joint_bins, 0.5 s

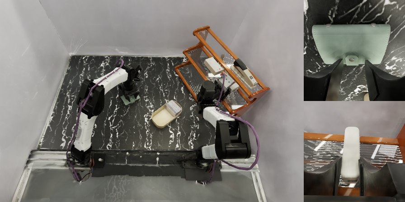R joints 3 79 33 38 65 6, 335 -442 188, 47 -88 -5, -88 -47 2, 28. L joints -29 129 106 -64 -8 -60, 374 87 31, 12 10 -99, 53 -85 -2, 37. Camera -179 -40 931, 51 0 -86, 1 -100 1

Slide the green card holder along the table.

128 128 127 129 128 128 34 128 128 128 128 128 128 100
